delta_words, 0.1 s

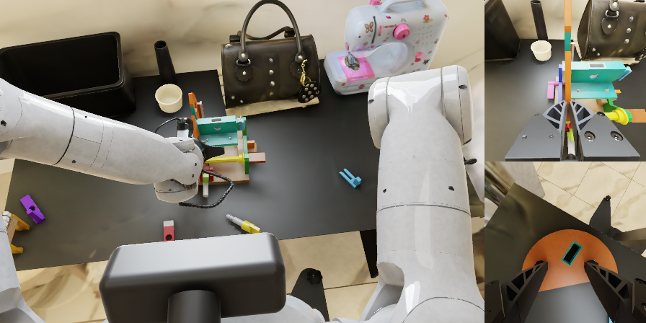R 424 819 426, 16 97 -20, -80 1 -60, 59. L -109 741 480, 3 76 65, 100 -8 5, 8. Camera 856, 0 86 51, 100 0 0

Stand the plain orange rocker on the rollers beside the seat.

R right 1 up 8 tipaway 0 close 41 L right 0 close 8
